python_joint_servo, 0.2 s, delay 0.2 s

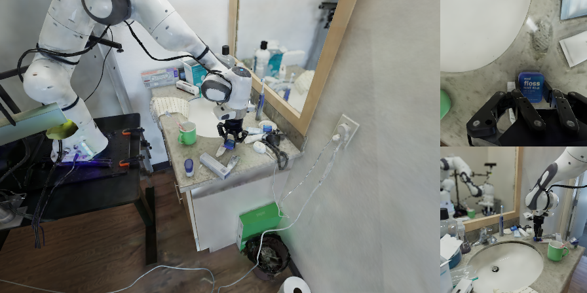R joints 6 40 -22 -103 22 136 100, 611 -153 15, -6 5 -100, 78 -62 -8, 42. Camera 378 -809 658, 20 70 -69, 96 -26 1
arm.servo_j([0.104, 0.703, -0.387, -1.802, 0.382, 2.370, 1.744])
arm.gripper.move(0.042)

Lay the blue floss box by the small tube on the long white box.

arm.servo_j([0.105, 0.662, -0.390, -1.811, 0.353, 2.343, 1.705])
arm.gripper.move(0.002)
